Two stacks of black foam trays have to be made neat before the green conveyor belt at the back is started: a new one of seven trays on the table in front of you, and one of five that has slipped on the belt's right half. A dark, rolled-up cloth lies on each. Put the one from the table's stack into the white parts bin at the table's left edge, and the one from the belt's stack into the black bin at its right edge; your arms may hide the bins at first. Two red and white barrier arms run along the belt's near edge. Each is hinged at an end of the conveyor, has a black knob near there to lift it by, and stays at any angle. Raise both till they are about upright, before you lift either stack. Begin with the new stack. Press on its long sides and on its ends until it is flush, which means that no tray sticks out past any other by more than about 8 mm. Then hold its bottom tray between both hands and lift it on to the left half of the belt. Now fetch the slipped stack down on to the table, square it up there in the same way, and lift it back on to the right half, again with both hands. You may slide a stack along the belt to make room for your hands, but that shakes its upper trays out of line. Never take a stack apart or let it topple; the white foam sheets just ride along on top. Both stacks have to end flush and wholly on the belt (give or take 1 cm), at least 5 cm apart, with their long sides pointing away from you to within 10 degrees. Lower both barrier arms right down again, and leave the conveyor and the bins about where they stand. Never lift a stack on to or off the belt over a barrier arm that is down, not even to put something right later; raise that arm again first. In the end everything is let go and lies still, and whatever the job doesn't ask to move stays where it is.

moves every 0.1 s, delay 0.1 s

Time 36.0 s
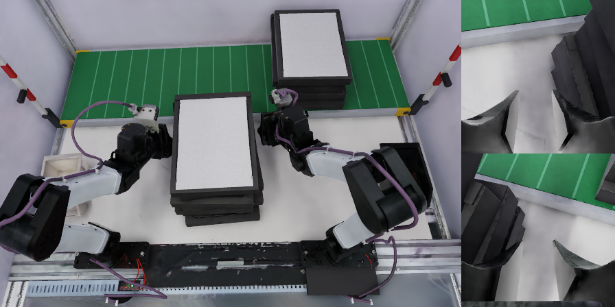C563 R515717389461546580592517535037 L442719382525550583597484480037

R483505498490501499500 L518492505494500499500
R479506495492496501500 L522489502497504496500
R472503492494492505500 L530483501501508493500
R465500490496489506500 L534479501503510492500
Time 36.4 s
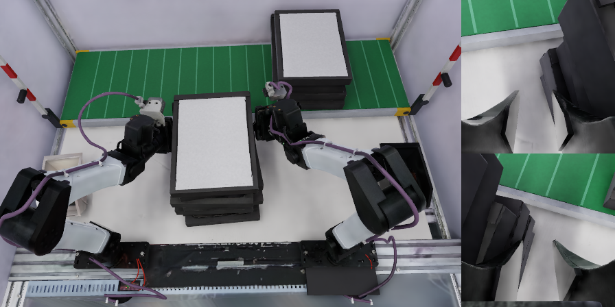C563 R511714390461548579592518534037 L446718384526553581596482481037

R459497487496486508500 L540475501504513490500
R461498488496487508500 L539476501503512490500
R467499490497489506500 L534477501503511491500
R470500491497491506500 L531479502503509492500
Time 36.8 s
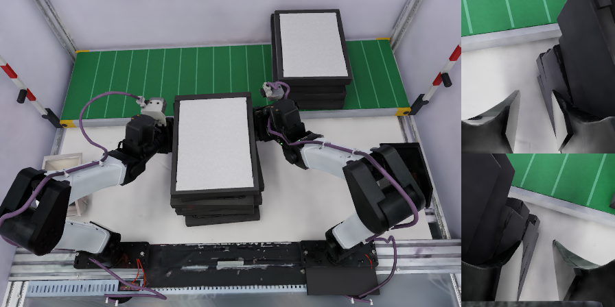C563 R510714389460549578591519536036 L447717383527553580596481480037

R472501492497491505500 L529480502503508493500
R486501500499497501500 L515482507504504497500
R500502508501502498500 L502485511505499502500
R516499510511502500500 L486481511516499501500
R532496510521502503500 L470478510526499499500
R529513506517502503500 L473493506523499498500
R519524503510501502500 L482506504515499498500
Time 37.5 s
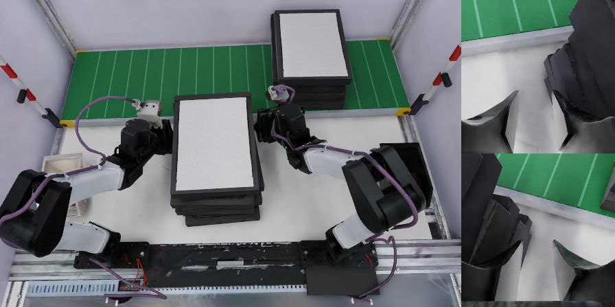C563 R516716389461543582592517535037 L442718383525547585597484480037

R499521505506499501500 L502508508510501499500
R493528502501497500500 L507513506506502499500
R497534496496499498500 L504518500501502501500
R499534492494499497500 L501519497499501501500
